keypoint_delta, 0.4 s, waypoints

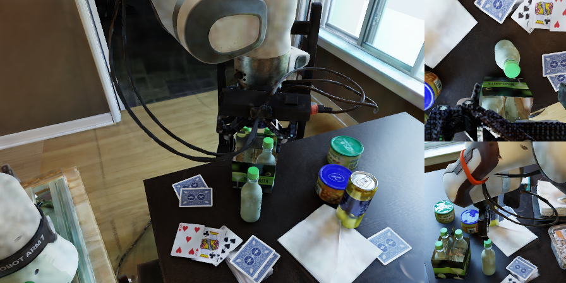R 70 402 444, 0 100 0, -99 0 14, 87. Camera 625, -3 65 76, 100 4 0

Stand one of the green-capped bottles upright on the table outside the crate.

R501501501504500499495500500
